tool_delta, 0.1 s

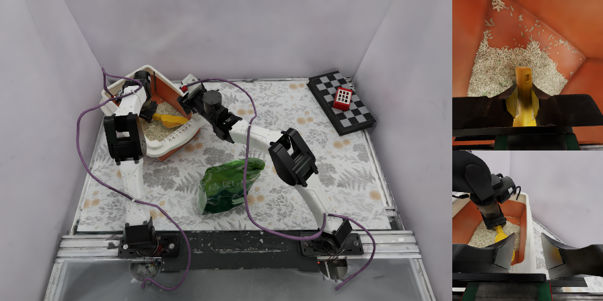R -159 735 678, -68 0 73, 71 -24 66, 55. L -342 914 709, -34 91 25, 29 -15 94, 26. Camera 940, -1 86 51, 100 1 0

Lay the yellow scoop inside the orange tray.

R504500499500501500501 L500500500500500500524
